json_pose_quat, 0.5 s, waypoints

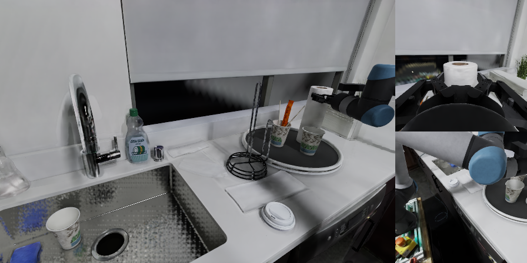R 723 -290 269, 94 -34 0, -34 -94 0, 85. Camera 141 580 459, 84 -36 -41, -38 -92 4
{"arm": {"position": [0.723, -0.290, 0.269], "rotation": [0.122, 0.697, -0.122, 0.697], "gripper": 0.085}}

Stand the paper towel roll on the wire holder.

{"arm": {"position": [0.750, -0.300, 0.268], "rotation": [0.122, 0.697, -0.123, 0.696], "gripper": 0.082}}
